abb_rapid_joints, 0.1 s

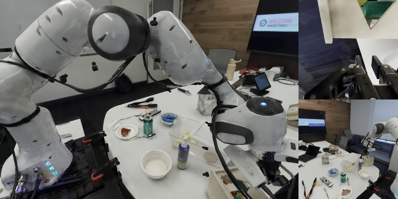R joints -25 57 -9 -85 36 162 -42, 658 -438 160, 37 -14 -92, 35 93 0, 23. Camera 136 -516 652, 45 77 -46, 86 -51 -2
MoveAbsJ [-25.2,57.0,-9.4,-84.9,36.2,161.9,-41.8], vmax, fine, tool0;
g_MoveTo 23.1;

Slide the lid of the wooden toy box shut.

MoveAbsJ [-21.4,48.2,-13.9,-90.6,34.3,156.8,-38.7], vmax, fine, tool0;
g_MoveTo 63.4;
